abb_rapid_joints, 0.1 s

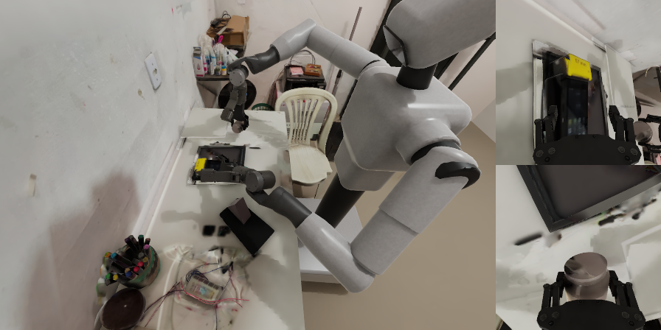R joints 105 42 -122 -79 38 46 57, 488 -272 93, 5 0 -100, 95 -32 5, 60. L joints -33 32 48 -97 -108 14 33, 547 12 102, 67 -57 -49, -3 -67 74, 72. Camera 390 522 721, 4 -65 -76, -100 -7 0
T_ROB_R: MoveAbsJ [105.2,41.8,-122.1,-79.4,38.0,46.0,57.2], vmax, fine, tool0;
T_ROB_R: g_MoveTo 59.6;
T_ROB_L: MoveAbsJ [-33.3,31.6,48.3,-96.9,-107.8,14.1,32.6], vmax, fine, tool0;
T_ROB_L: g_MoveTo 71.7;

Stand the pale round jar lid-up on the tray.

T_ROB_R: MoveAbsJ [103.7,44.1,-118.9,-79.6,40.6,44.4,53.9], vmax, fine, tool0;
T_ROB_R: g_MoveTo 18.2;
T_ROB_L: g_MoveTo 72.4;
